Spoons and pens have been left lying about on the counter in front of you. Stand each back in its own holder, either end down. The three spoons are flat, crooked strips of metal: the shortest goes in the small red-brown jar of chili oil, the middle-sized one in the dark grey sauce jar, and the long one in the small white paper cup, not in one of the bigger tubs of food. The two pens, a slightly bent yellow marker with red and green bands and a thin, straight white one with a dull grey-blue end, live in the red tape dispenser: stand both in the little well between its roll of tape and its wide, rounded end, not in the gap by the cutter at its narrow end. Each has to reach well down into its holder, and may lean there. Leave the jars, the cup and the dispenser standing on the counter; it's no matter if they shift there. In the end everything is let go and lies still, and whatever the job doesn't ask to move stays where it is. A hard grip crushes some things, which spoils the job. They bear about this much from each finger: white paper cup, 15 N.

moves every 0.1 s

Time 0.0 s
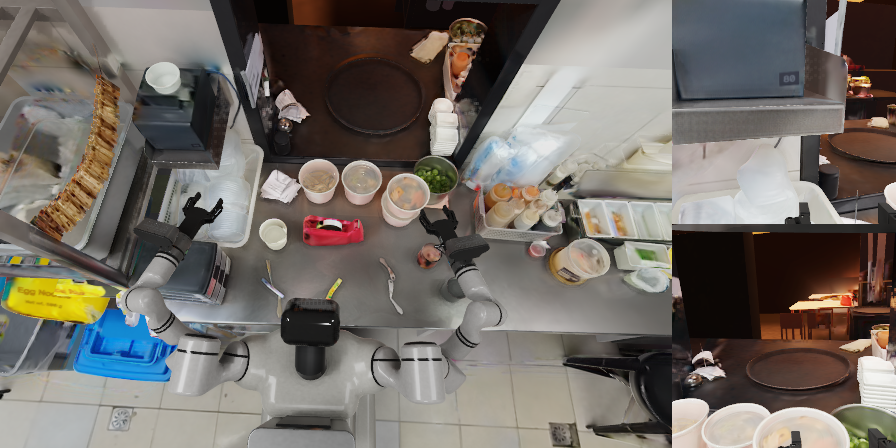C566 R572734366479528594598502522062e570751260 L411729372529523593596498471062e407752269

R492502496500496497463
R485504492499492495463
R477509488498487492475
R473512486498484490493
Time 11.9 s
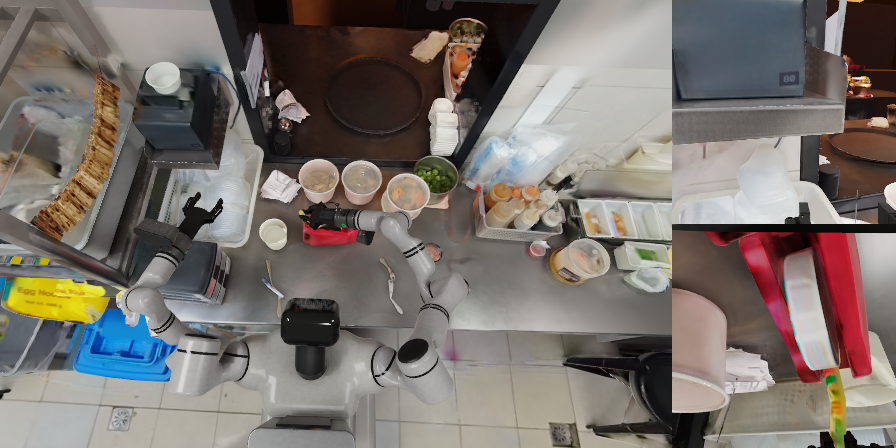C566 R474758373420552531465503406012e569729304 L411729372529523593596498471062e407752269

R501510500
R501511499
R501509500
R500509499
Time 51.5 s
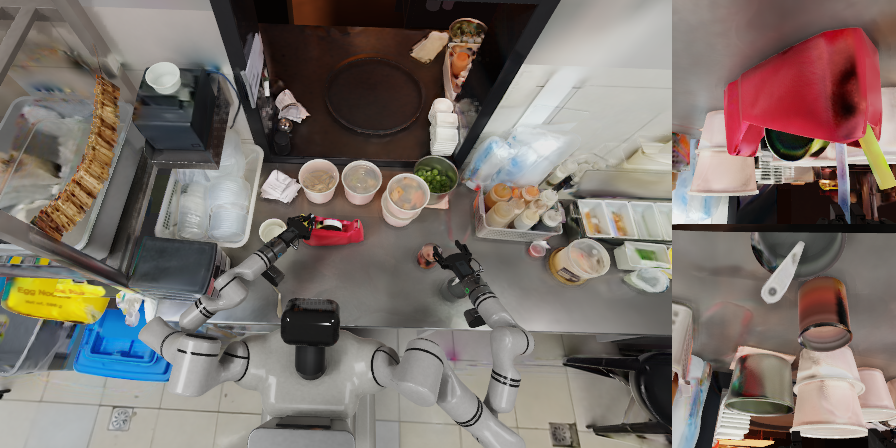C566 R582746343480550584404507473062e588725224 L484755369561528574423500564008e393743274

L500509500
L500507500
L500504500
hold
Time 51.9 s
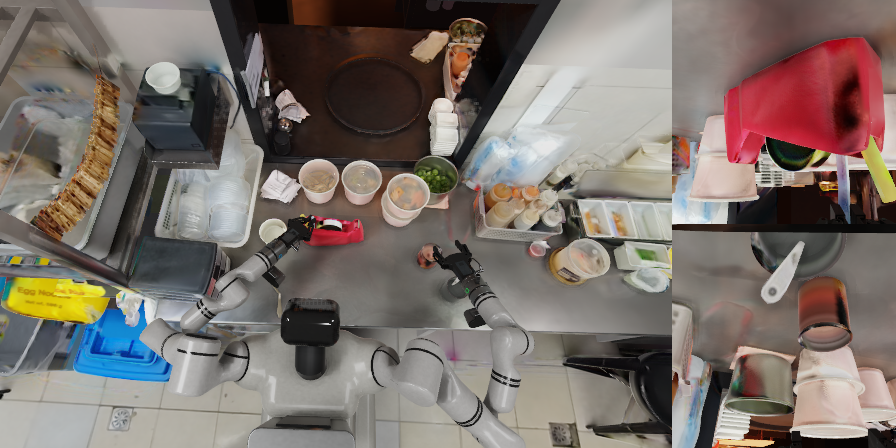C566 R582746343480550584404507473062e588725224 L484757369561528574423501564008e394743273

hold
hold
L500500500500500500518
L500500500500500500518
L500500500500500500514
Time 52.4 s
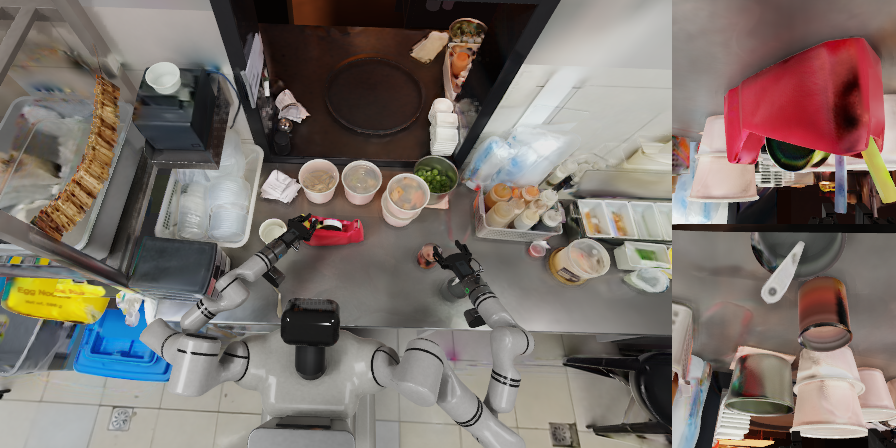C566 R582746343480550584404507473062e588725224 L484757369561528574423501564022e394743273

hold
hold
hold
L492492501499500500500
L484485503498499500500
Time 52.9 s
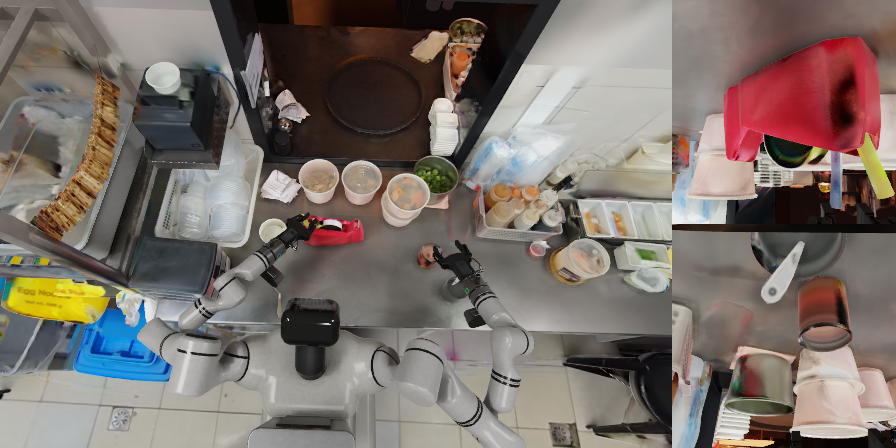C566 R582746343480550584404507473062e588725224 L482756370561529574422502563024e392742274

L480486507492495502500
L481493509486491504500
L483495508484491504500
L482496507484491504500
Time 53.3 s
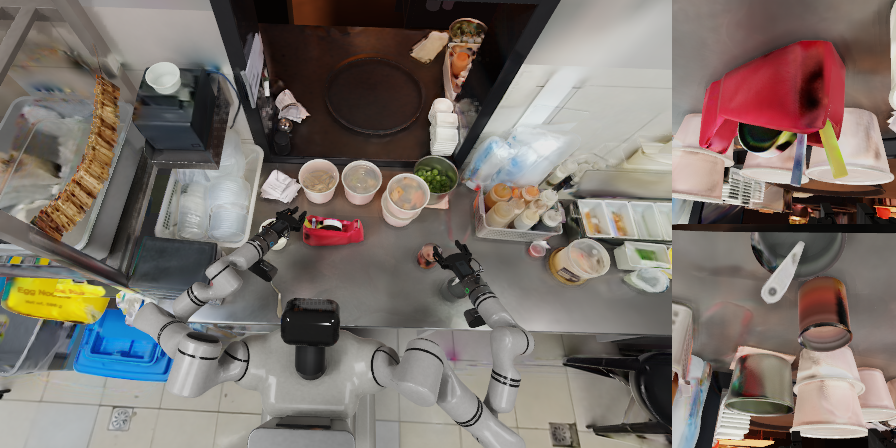C566 R582746343480550584404507473062e588725224 L473753373550546574415511551024e391736285

L479497502484491504500
L478497497484491504500
L478500490484490504500
L478500486484490504500
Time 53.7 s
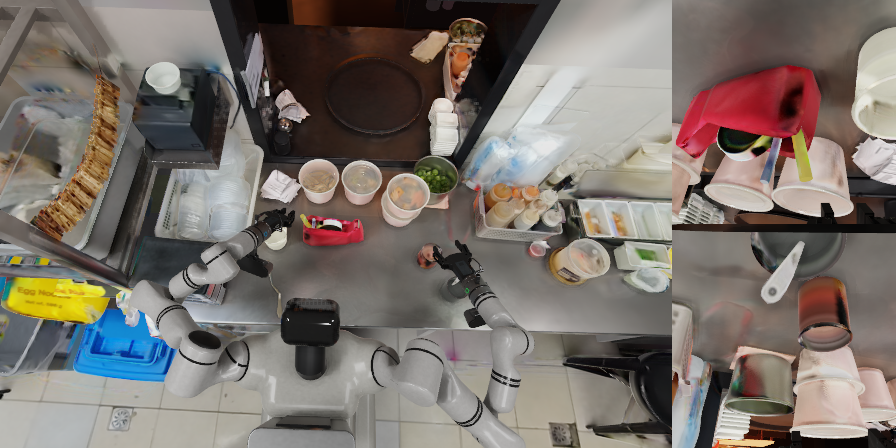C566 R582746343480550584404507473062e588725224 L465753372538563568408517536024e391727297

L481502480484491504500
L481504477484490504500
L483507473484490504500
L484509472485491504500
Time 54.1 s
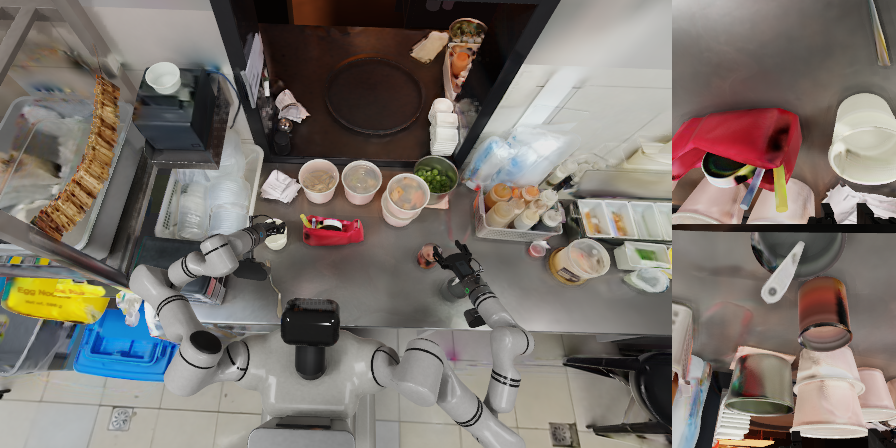C566 R582746343480550584404507473062e588725224 L457756361525581553403519516024e394718306

L486512472486491504500
L487515472486491504500
L489518473487493503500
L491521474488493502500
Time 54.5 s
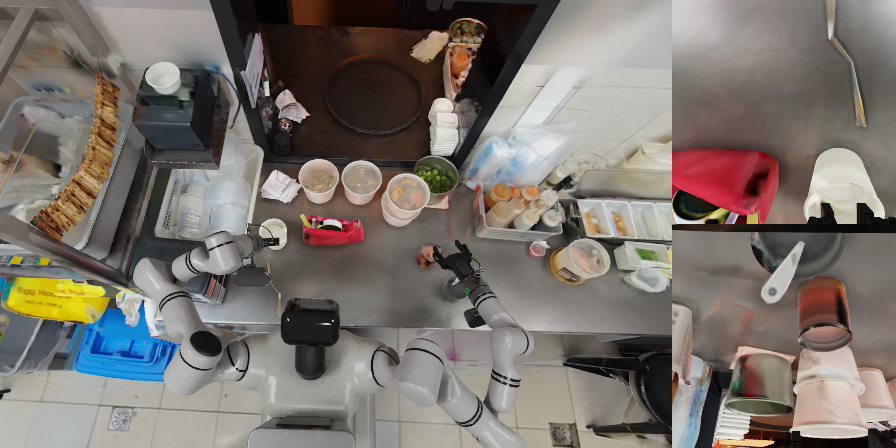C566 R582746343480550584404507473062e588725224 L451763350515591539401516500024e396716309

L491525476489493502500
L492527478489494502500e496501496
L493527483490494502500e494499496
L492524489492494502500
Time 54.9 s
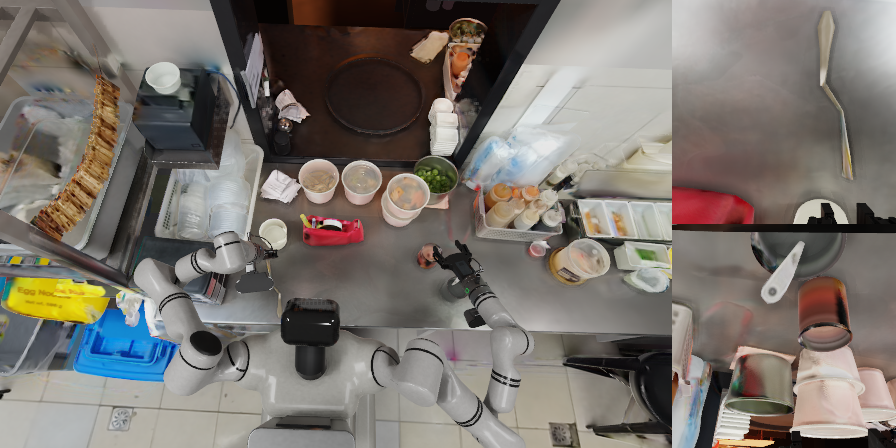C566 R582746343480550584404507473062e588725224 L448774341509596526401512489024e396718308

L494522492492494501500
L497520494492495501500
L498516496493496501500
L499513497493496501500
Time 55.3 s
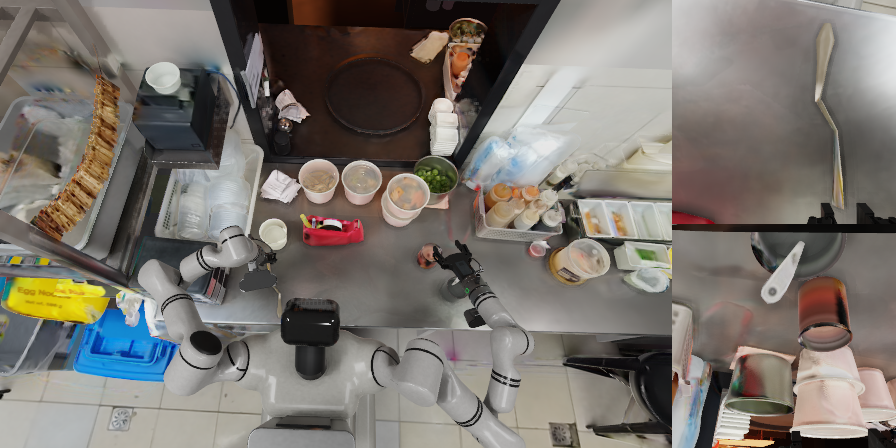C566 R582746343480550584404507473062e588725224 L446782339505599516402508481024e397720308

L499511498493496501500
L500509498494496501500e504496505
L501507498494496501500e504494506
L500505500494496501500
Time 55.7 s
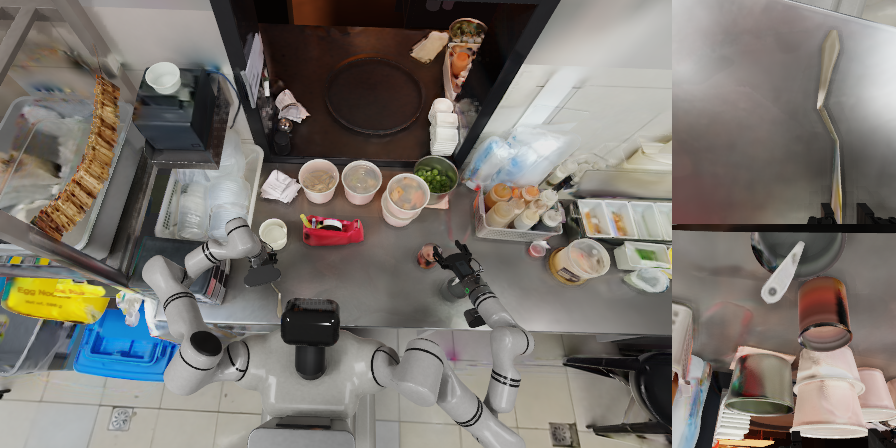C566 R582746343480550584404507473062e588725224 L446786338503600506404505474024e399720310

L499505501495496501500
L500506499494497501500
L500506499494497501500
L501506499494497501500
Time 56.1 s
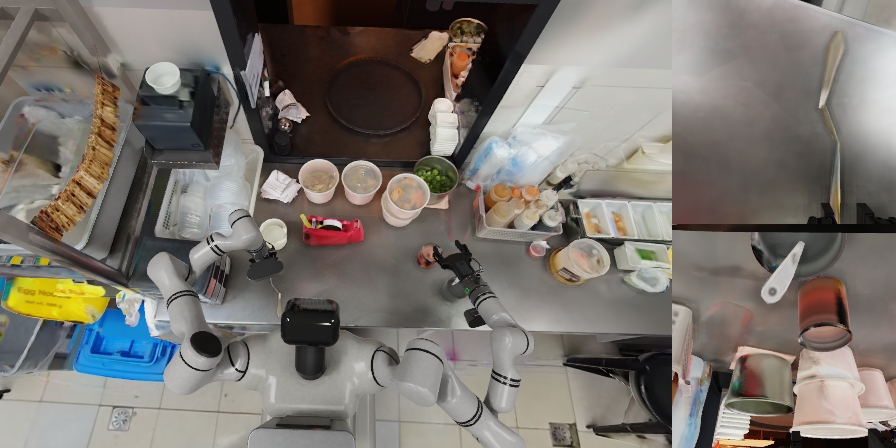C566 R582746343480550584404507473062e588725224 L445788338501600498405501468024e401719311

L501503499497499500500
hold
hold
hold
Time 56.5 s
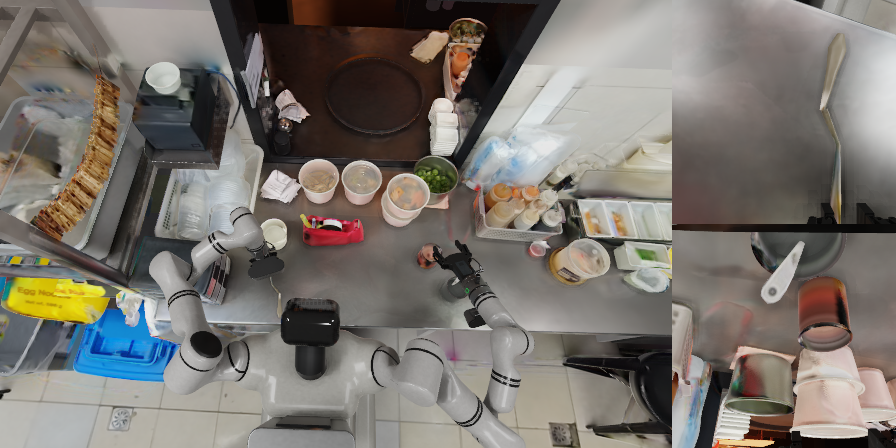C566 R582746343480550584404507473062e588725224 L445789338501600496405500468024e402719312

hold
L501502498
L501504496500499500500
L501505495
L502505496
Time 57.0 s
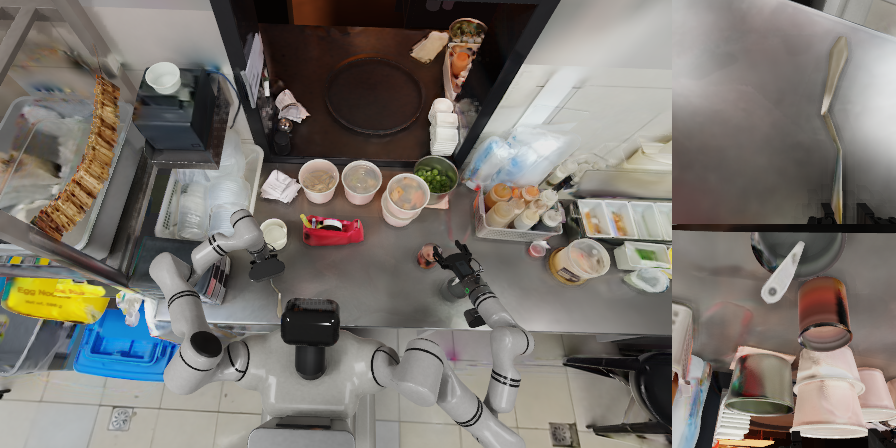C566 R582746343480550584404507473062e588725224 L446790337501600497405500467024e402720311

L502506497
L501507498
L500508499
L500508499
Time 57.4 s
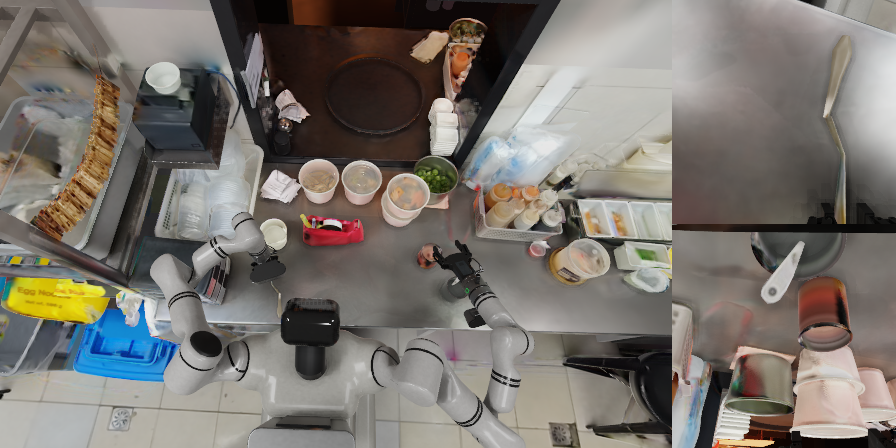C566 R582746343480550584404507473062e588725224 L446792336501600497405500467024e402721310

L500507499
L501506499
L500505500
L500504500
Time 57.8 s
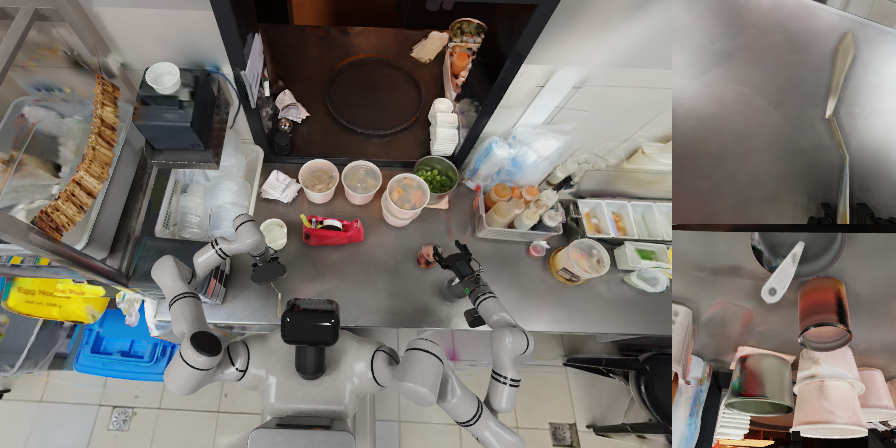C566 R582746343480550584404507473062e588725224 L446794336502600497405500467024e402723310

L500504500
L500504499
L500500500
hold
L500499500
hold
L500501500500500500489
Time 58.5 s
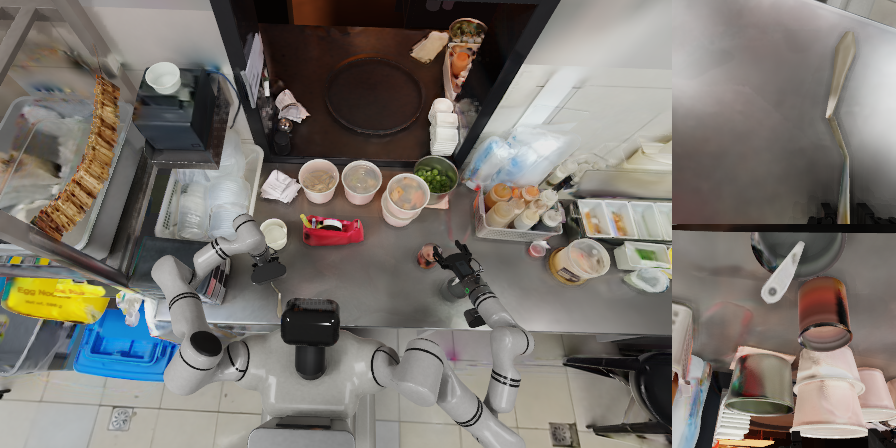C566 R582746343480550584404507473062e588725224 L446795336502600497405500467024e402723310

L500502500500500500489
L500502500500500500492
L500503499
L499503499500500500486
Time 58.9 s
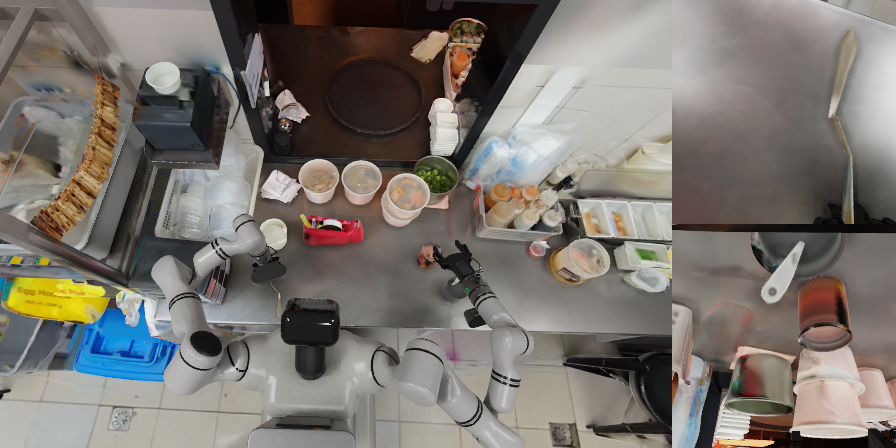C566 R582746343480550584404507473062e588725224 L446795336502600497405501468014e402723310

L499503499500500500487
L499502499500500501488
L499502499500500501488
L498488499500500501488
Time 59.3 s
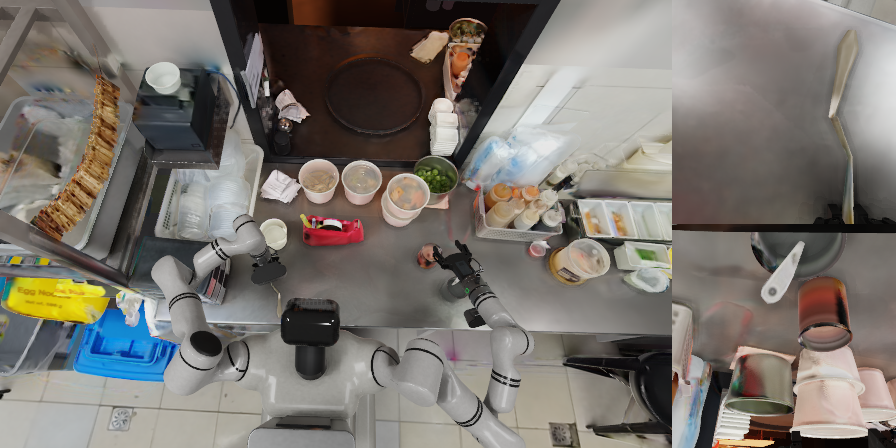C566 R582746343480550584404507473062e588725224 L446795336502600497405501468011e402722310

L498475500501499501490
L497457505505499503493
L495448507508498504493
L495445513509499505493
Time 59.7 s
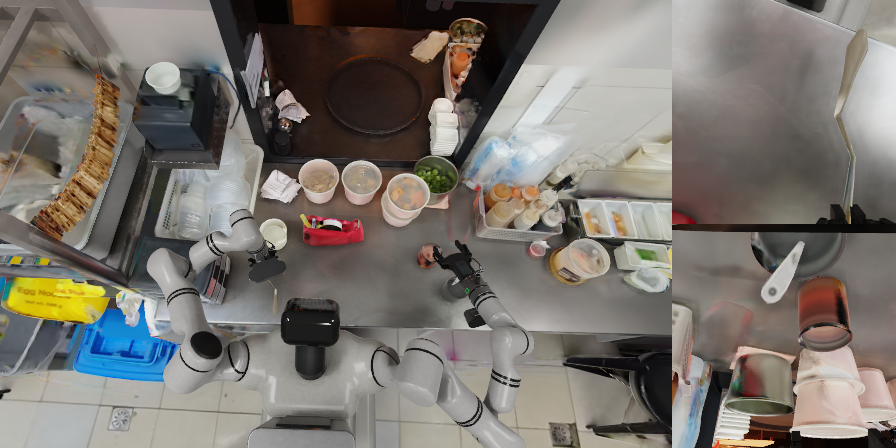C566 R582746343480550584404507473062e588725224 L445777338498600504406500465008e403714314

L493446518508499505493e502453516
L494450525509498505493e502449513
L492454530511497505493
L493462530511497506493
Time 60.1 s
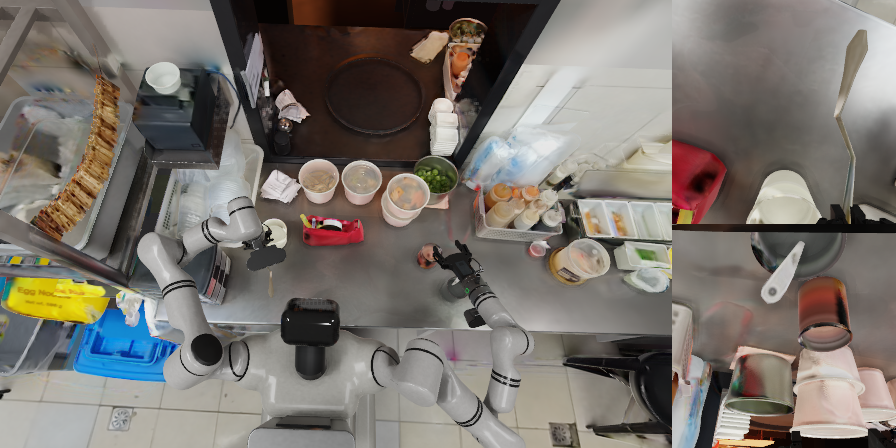C566 R582746343480550584404507473062e588725224 L443760346492599515407498463008e404699319

L493467528510497506493
L495472527511497505493e505466502
L495474527511497505493e503466500
L495475529511497505493
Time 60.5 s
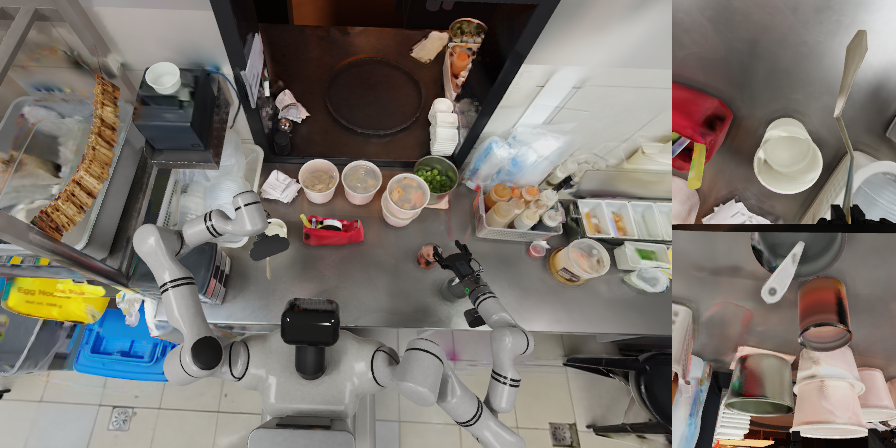C566 R582746343480550584404507473062e588725224 L441748358483594530409496458008e407686320

L495478529511497505493
L497481527511497505493
L497483526511497505493e510483501
L498486525511497505493e510485501
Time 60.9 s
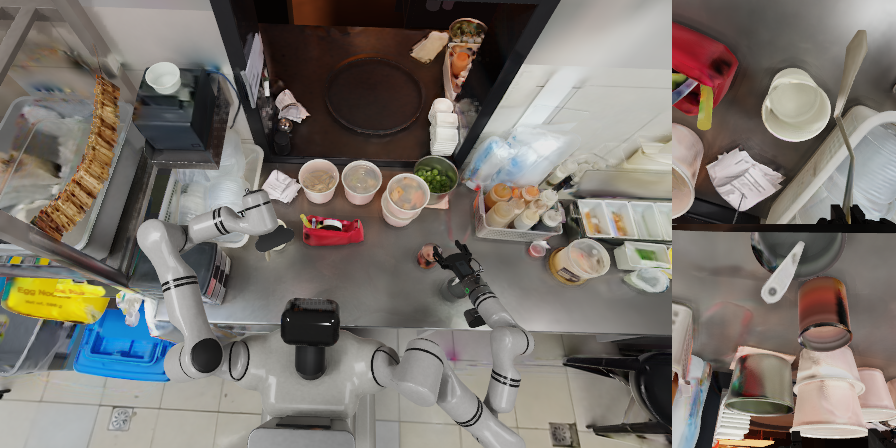C566 R582746343480550584404507473062e588725224 L439741369474587543411496454008e411681321

L498485526511497505493
L499488523510498505493
L501491520510498505493
L501492517510498505493
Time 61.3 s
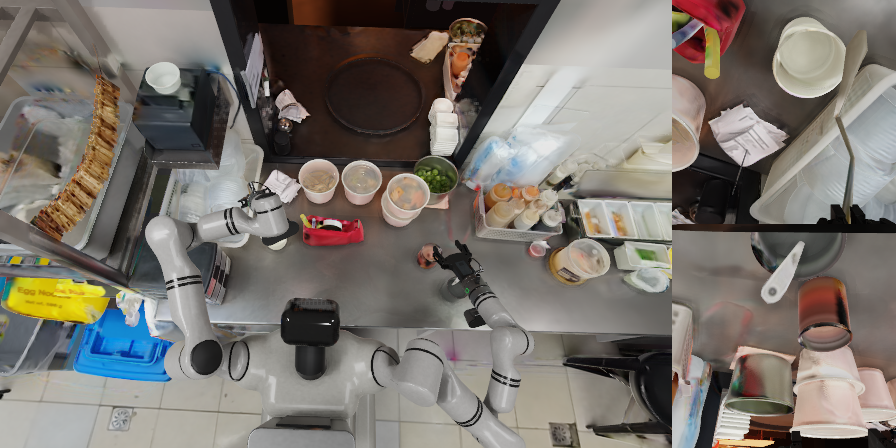C566 R582746343480550584404507473062e588725224 L438737378466577554413497450008e415679322

L502493514510498505493
L502493509510498505493
L503494505510498505493e515495502
L504494501510498506493e516495502
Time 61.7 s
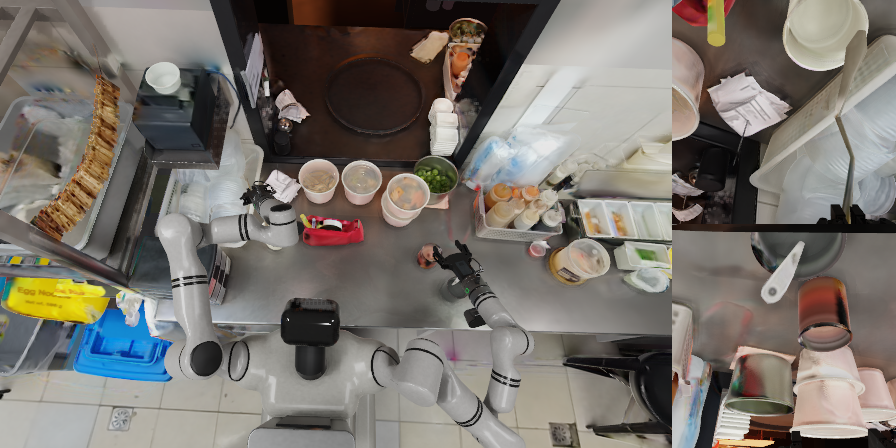C566 R582746343480550584404507473062e588725224 L438734381458566562416498446008e420679323

L506493500511498506493
L506495497510498505493
L506496495508499505493
L505497496507499504493e518495500
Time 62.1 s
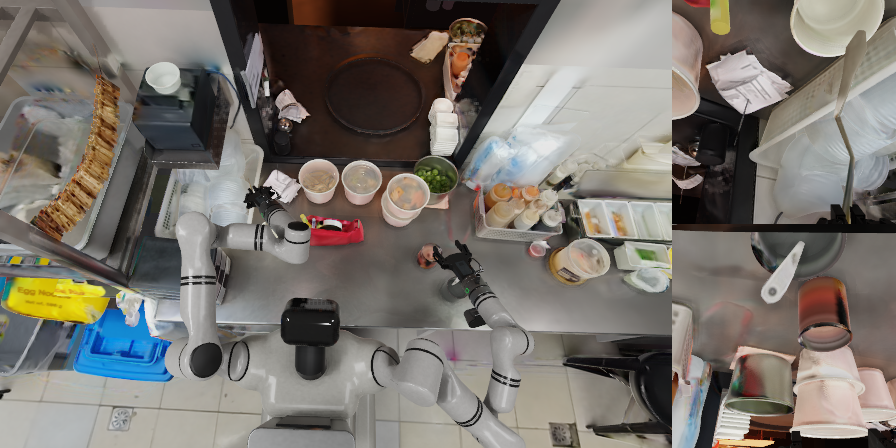C566 R582746343480550584404507473062e588725224 L439733380452554569418500443008e427680324

L505498496507499504493e518492499
L505498497506500503493
L505501498505500503493
L503503499504499502493
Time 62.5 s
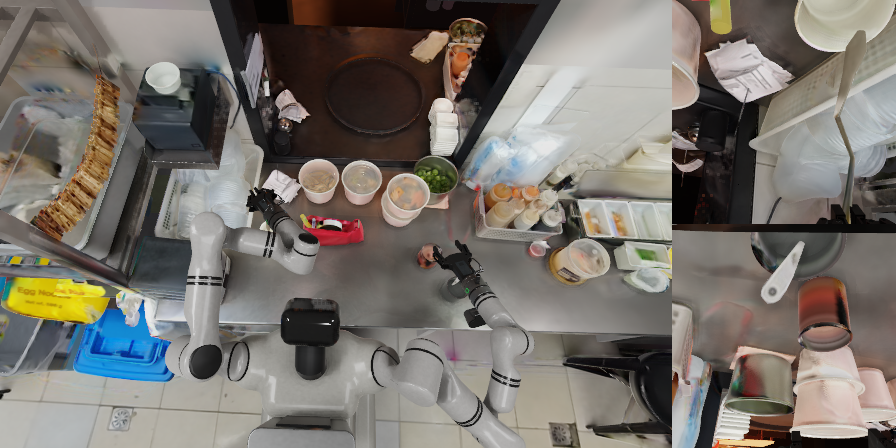C566 R582746343480550584404507473062e588725224 L440733379449546572419501442008e433679323

L503504498e512494498
L501502499e508491498
L502498500
L500498501
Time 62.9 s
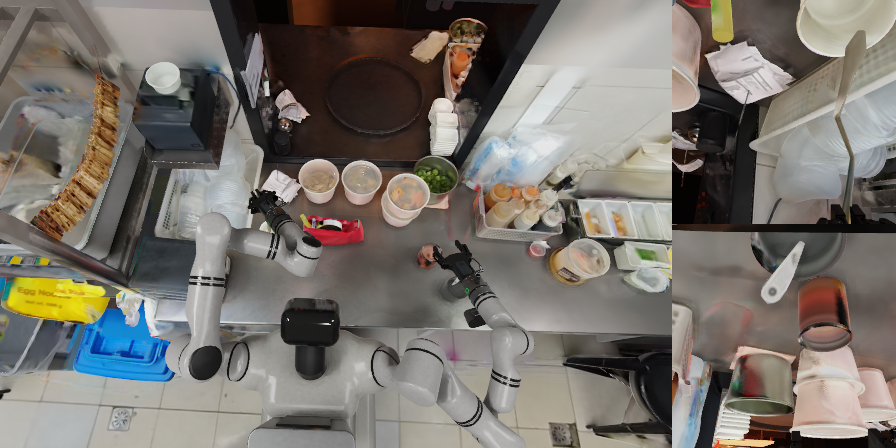C566 R582746343480550584404507473062e588725224 L441734378448546572419501442008e435678323

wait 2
L503504502
L506510504
L506524501
L503533497
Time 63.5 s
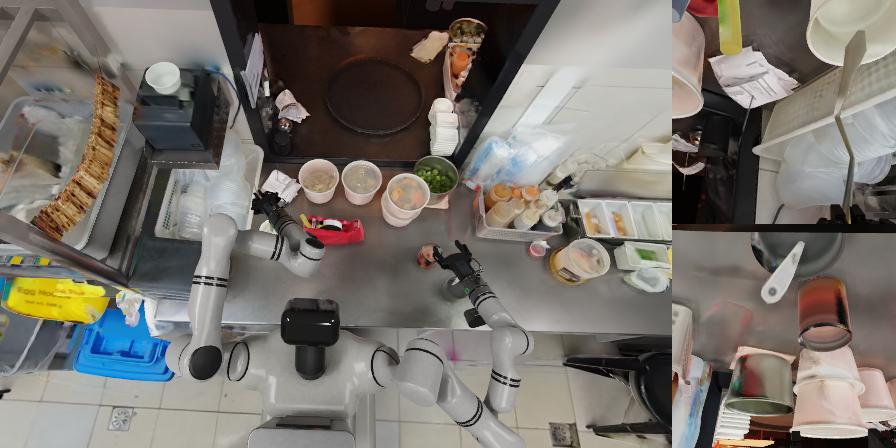C566 R582746343480550584404507473062e588725224 L442739379448545573419502441008e437682324

L501535495e508519502
L501521498
L501516498
L500517498
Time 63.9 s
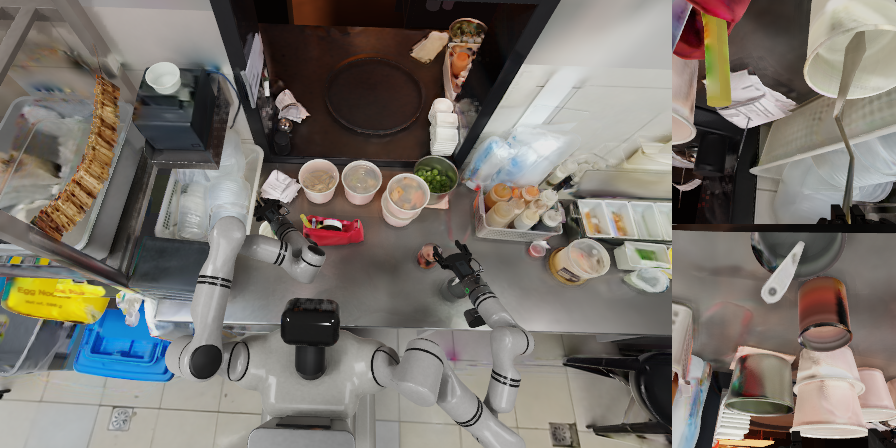C566 R582746343480550584404507473062e588725224 L442748378448545573419501441008e439687324

L501519498
L501515499
L501511499
L500509498
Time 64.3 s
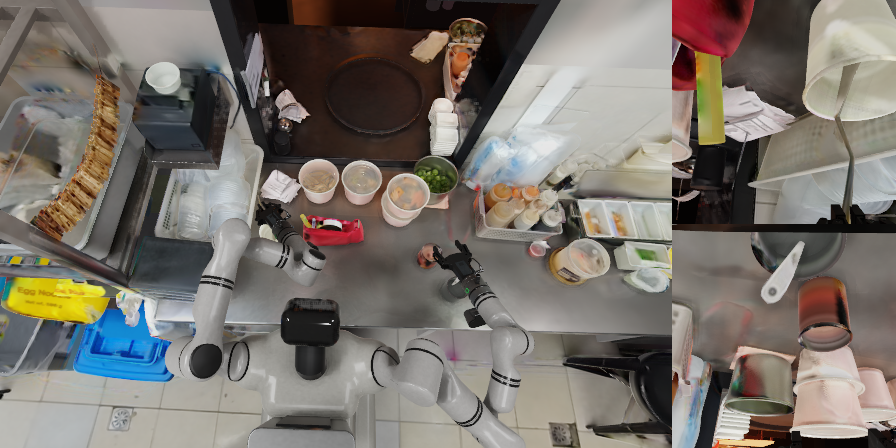C566 R582746343480550584404507473062e588725224 L442753378448545573419501442008e440691324

L500509499e499514500
L500509499e499515500
L500509498
L500507499
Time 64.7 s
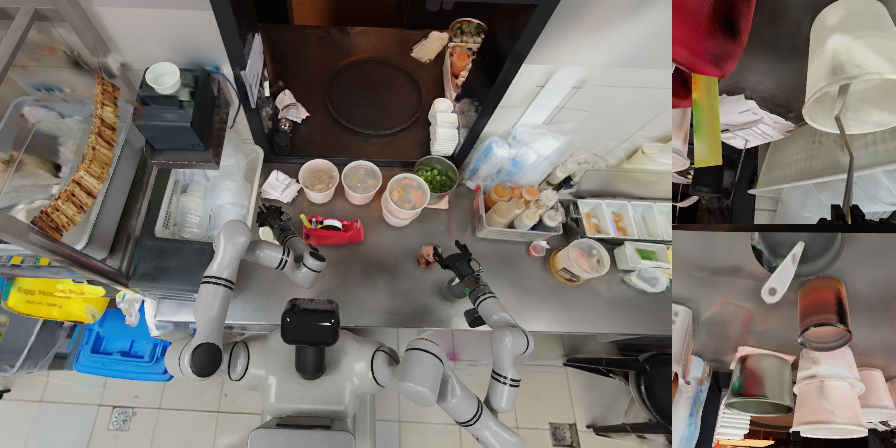C566 R582746343480550584404507473062e588725224 L442756378448545573419501442008e439694324

L500504499500500500518
L500502500501500500518
L500501500501500500515
hold
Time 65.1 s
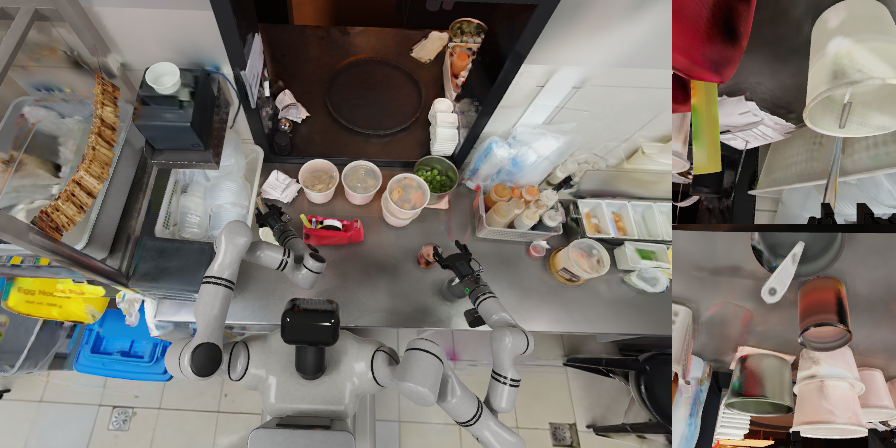C566 R582746343480550584404507473062e588725224 L442757378448545573419502442024e440695324

hold
hold
hold
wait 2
L504494494
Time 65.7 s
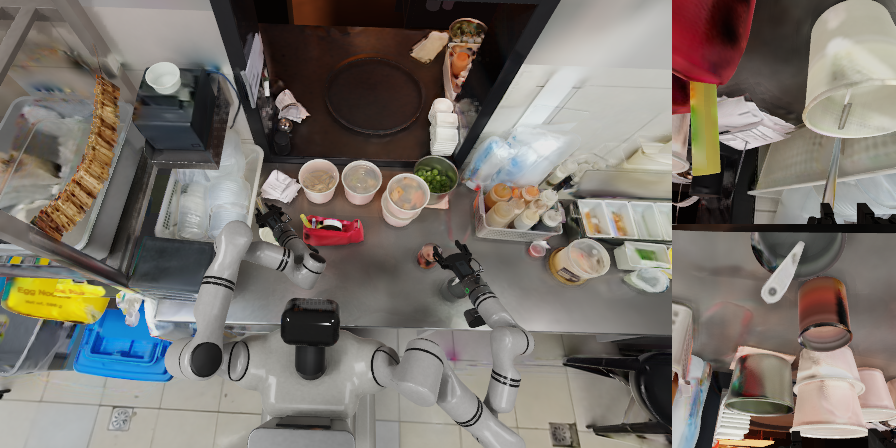C566 R582746343480550584404507473062e588725224 L442757378448545573419502442025e440695324

L507487489
L509483486496501498500
L507482486493500495500
L503481489491499494538
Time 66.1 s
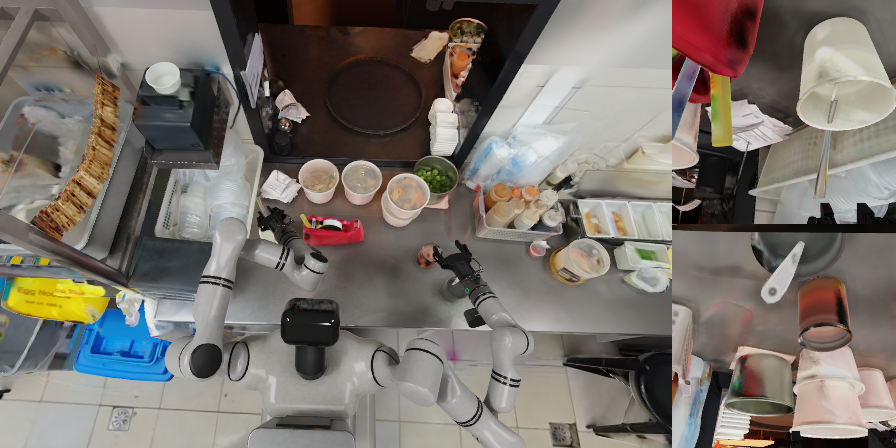C566 R582746343480550584404507473062e588725224 L446751371451553569419501441031e439689324

L501483489490500493538e485465498
L499484489490500492526e482463496
L499483490491500492508
L498483490490500492500
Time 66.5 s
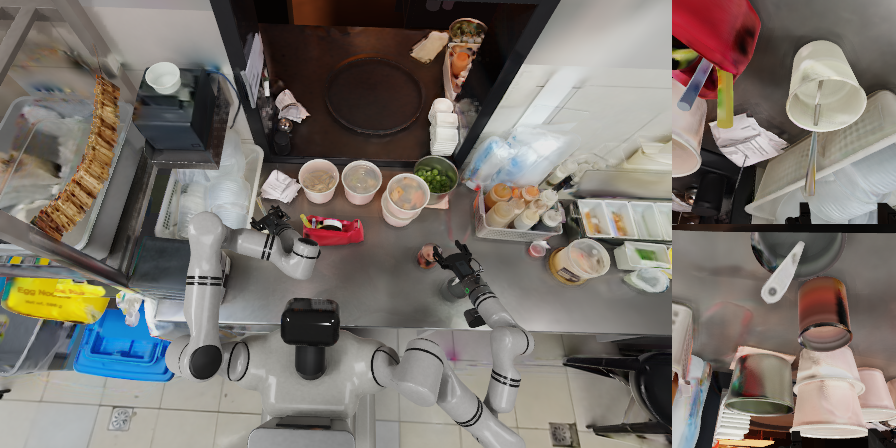C566 R582746343480550584404507473062e588725224 L446746367456566561419501442061e432679323

L497485489490499492500
L495485490490499492500
L495486491490499493500e477479490
L495485494490499492500e479480489
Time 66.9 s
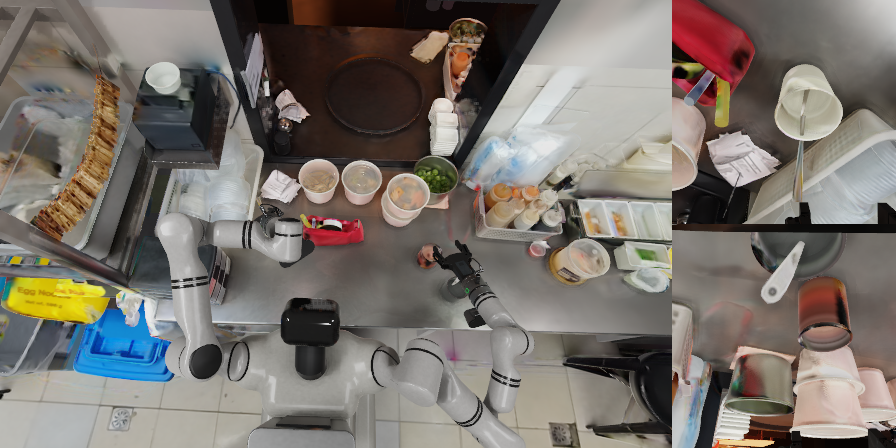C566 R582746343480550584404507473062e588725224 L445741362464579550419500441061e423671321

L498484496490500492500
L497490499494499495500
L499497500
hold
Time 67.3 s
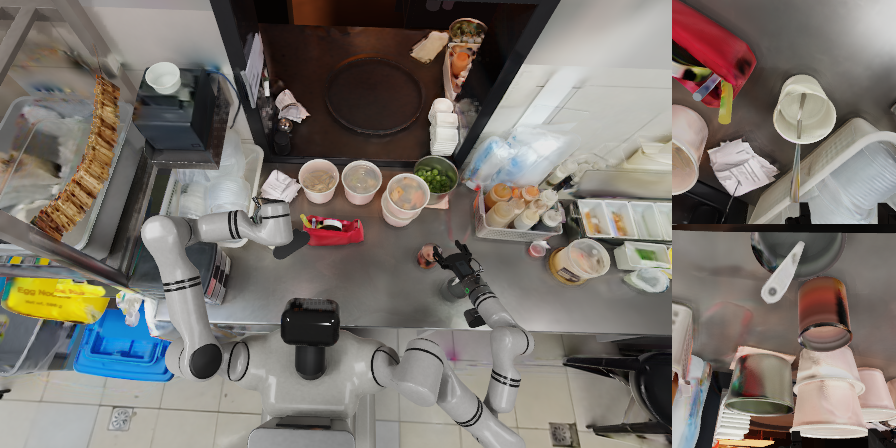C566 R582746343480550584404507473062e588725224 L444737361470585542419500441061e418668318

hold
hold
hold
hold
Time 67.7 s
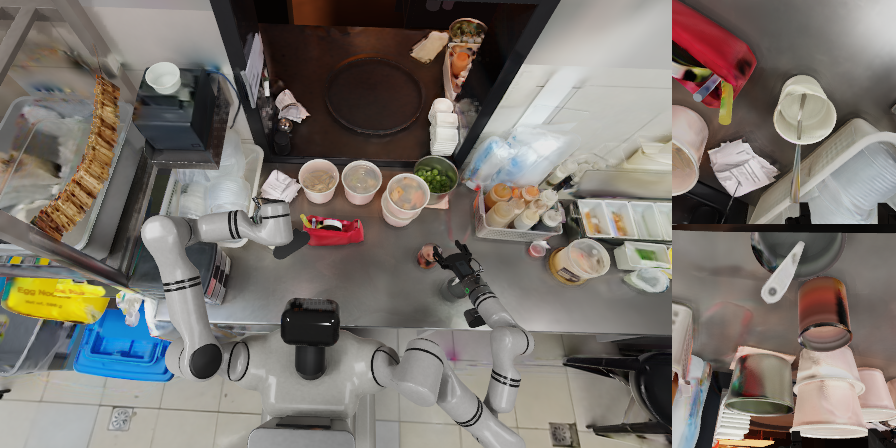C566 R582746343480550584404507473062e588725224 L445737361470586542419500441061e418668318

hold
hold
hold
hold
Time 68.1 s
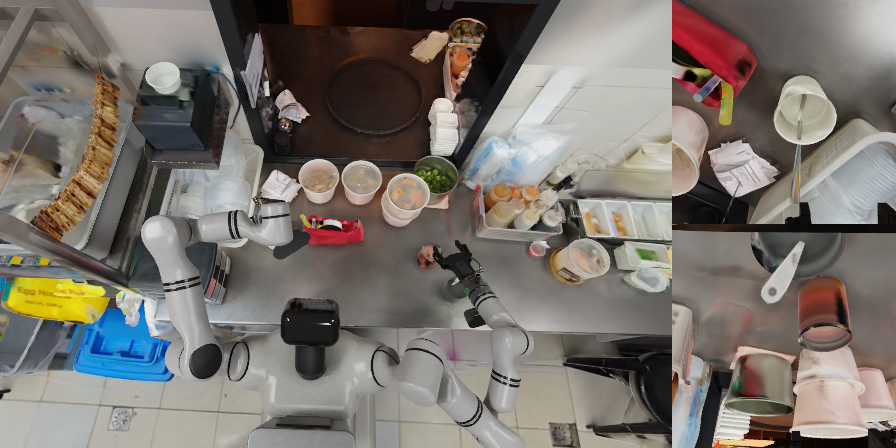C566 R582746343480550584404507473062e588725224 L445737361470586542419500441061e418668318

hold
hold
hold
hold
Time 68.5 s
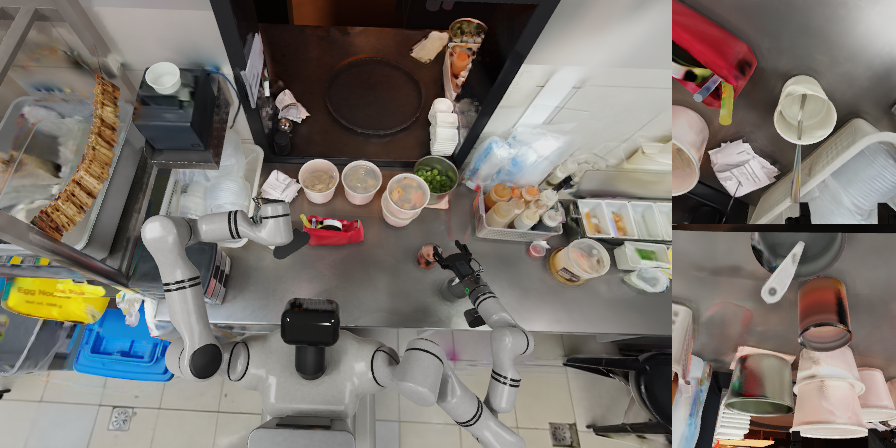C566 R582746343480550584404507473062e588725224 L445737361470586542419500441061e418668318

done
